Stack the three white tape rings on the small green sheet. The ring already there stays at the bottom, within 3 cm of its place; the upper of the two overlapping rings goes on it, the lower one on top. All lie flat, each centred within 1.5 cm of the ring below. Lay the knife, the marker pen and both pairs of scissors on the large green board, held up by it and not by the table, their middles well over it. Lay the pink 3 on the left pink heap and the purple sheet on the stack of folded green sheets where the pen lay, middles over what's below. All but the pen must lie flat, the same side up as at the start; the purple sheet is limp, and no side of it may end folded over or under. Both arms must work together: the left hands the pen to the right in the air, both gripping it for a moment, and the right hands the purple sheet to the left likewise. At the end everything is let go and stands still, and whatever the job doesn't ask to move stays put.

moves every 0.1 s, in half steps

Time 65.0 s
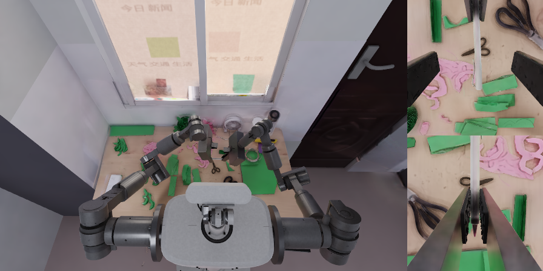C557 R520790398456590501503500600009e593769352 L502779400525597498491500400080e424744376

R597544490498482497493e564524478
R617552484499476498493e578528469
R631556476499474498493e589528461
R638552468499474498493e592526455
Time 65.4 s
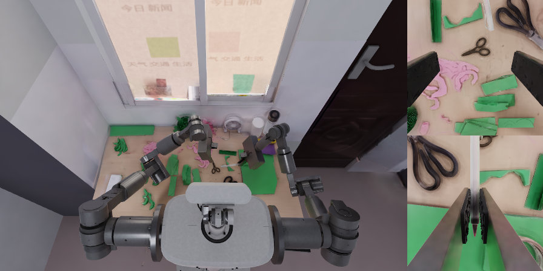C557 R546801394458590493484500599009e609774346 L502779400525597498491500400080e424744376

R634546463500474500493e590522452
R626540462500476503493e583516453
R608530463500480503493e571512457
R582520469500486500493e555506467
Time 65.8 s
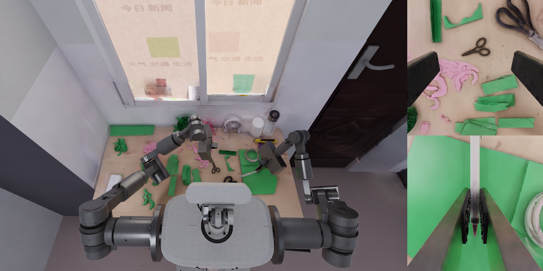C557 R568808387458590486468500595009e624777337 L502779400525597498491500400080e424744376

R548512480500492500493e532502480
R518504494e512500493
R504502499
hold
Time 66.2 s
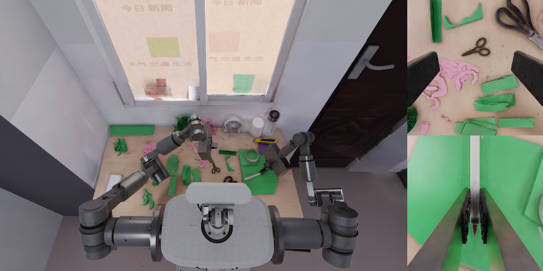C557 R574809385459590485465500594009e628778335 L502779400525597498491500400080e424744376

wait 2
R500512500
R500524500
R500526500
R500516500
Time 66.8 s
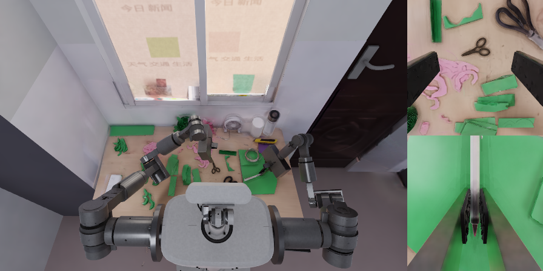C557 R574813384459590485464500593009e628779333 L502779400525597498491500400080e424744376

R500510500
R500512500
R500508500500500500514
R500502500500500500513
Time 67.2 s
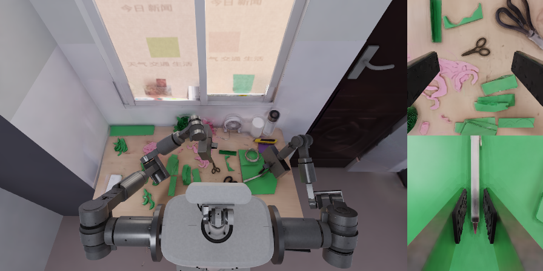C557 R574815384459590485464500593020e628779332 L502779400525597498491500400080e424744376

hold
hold
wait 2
R500488500
R500476500
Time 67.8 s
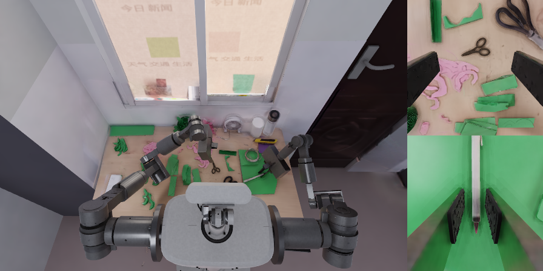C557 R574814384459590484464500593022e628779333 L502779400525597498491500400080e424744376

R500474500
R500476500
R500476500500500500517
R500472500500500500517
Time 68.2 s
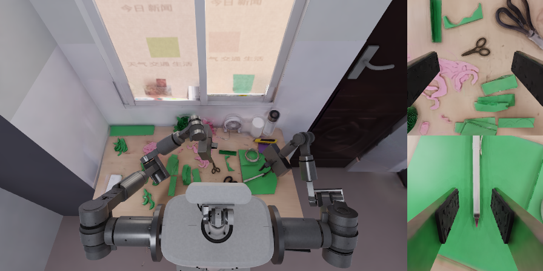C557 R575809384459590484464500593037e628778335 L502779400525597498491500400080e424744376

R498472501
R498472501
R500484500
R500496500
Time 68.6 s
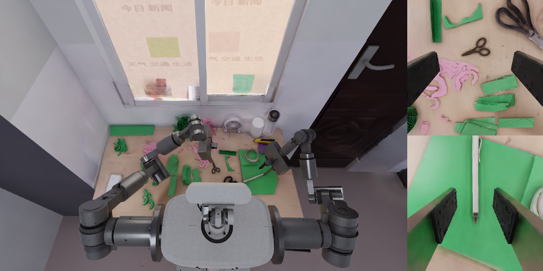C557 R575804384459590485464500593039e628776337 L502779400525597498491500400080e424744376

hold
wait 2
R504504518501506494500e496494511
R513514561500520480500e484480535
R530522609500536464500e474462564
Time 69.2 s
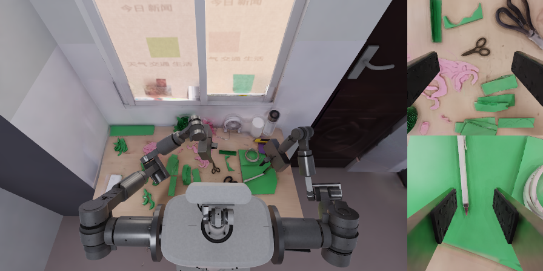C557 R577807393467594488475504597039e625773342 L502779400525597498491500400080e424744376

R546518637504546453500e467446577
R561504635509546453500e465442576
R563492616509538457500e470446562
R544486575508524471500e479462542
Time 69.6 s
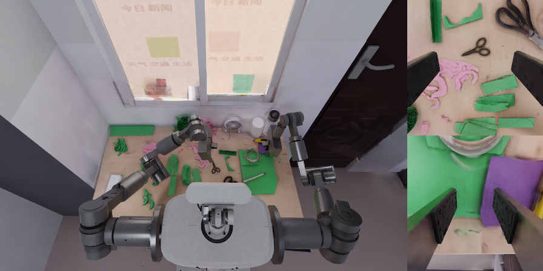C557 R589807419497600499507501600039e619763356 L502779400525597498491500400080e424744376

R517492528504508489500e493486513
R504498505
hold
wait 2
R500512497
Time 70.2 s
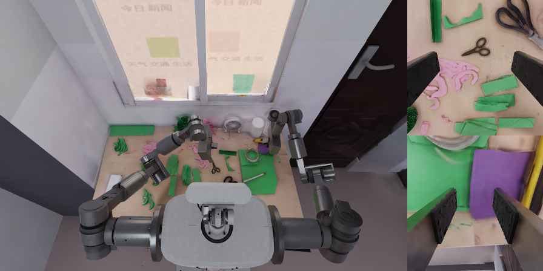C557 R590807421500600500509500600039e618761358 L502779400525597498491500400080e424744376

R502524496
R502528496
R503528498
R505524496
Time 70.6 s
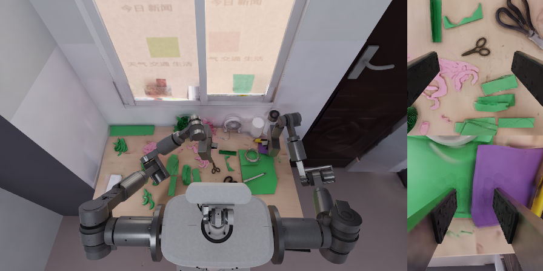C557 R590813420499600500509500600039e618764356 L502779400525597498491500400080e424744376

R503524498
R500526500e489516489
R499516498e485512491
R499504498500500500462
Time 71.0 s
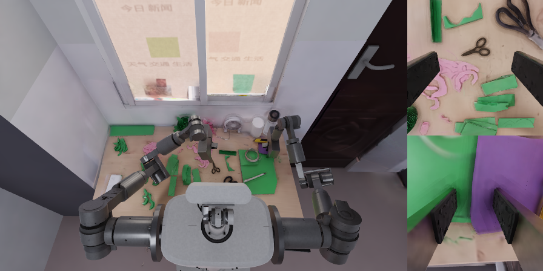C557 R591816420500600500510500600029e617766354 L502779400525597498491500400080e424744376

R500500500500500500462
R500500500500500500482
R500500500500500500493
R500500500500500500493
